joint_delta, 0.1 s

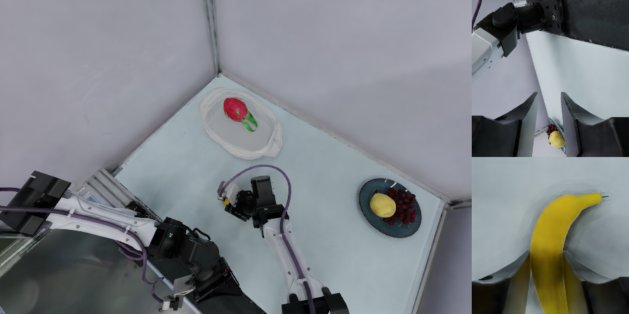R joints 46 120 78 -21 -38 -49, 252 81 22, -19 67 -71, 96 27 -1, 36. L joints -71 75 33 5 34 112, 58 -63 131, -30 -81 -50, 17 47 -87, 28. Camera 149 1 751, 33 25 -91, 60 -80 0

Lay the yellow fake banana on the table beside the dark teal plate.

R501499498503509502464 L500500500500500500501
